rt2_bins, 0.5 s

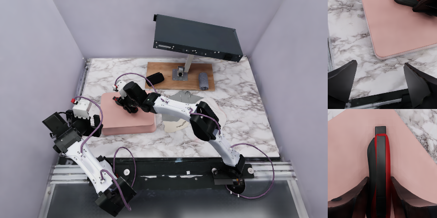R 335 231 106, 43 68 -59, 85 -53 1, 36. L 191 359 185, 81 -16 -56, -20 -98 -1, 80. Camera -167 40 936, 49 -1 -87, -2 -100 0

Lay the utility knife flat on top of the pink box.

0 128 128 131 128 127 128 55 128 128 128 128 128 128 29
